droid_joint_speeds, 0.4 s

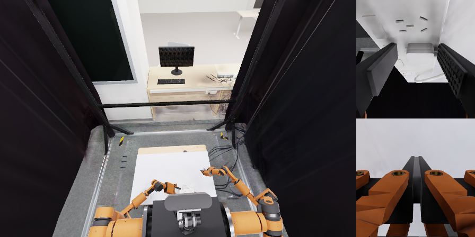R joints 124 -61 -131 -92 43 73 1, 447 -209 154, 38 29 -88, 60 -80 -1, 0. L joints -89 -88 140 -85 -32 58 -124, 304 13 43, -5 -61 -79, 100 -8 0, 50. Camera -52 39 1511, 65 -3 -76, -5 -100 0

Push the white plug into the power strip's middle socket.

[0.00, 0.00, 0.00, 0.00, 0.00, 0.00, 0.00, 1.00, 0.01, 0.04, -0.01, -0.06, -0.02, 0.03, -0.01, 0.30]
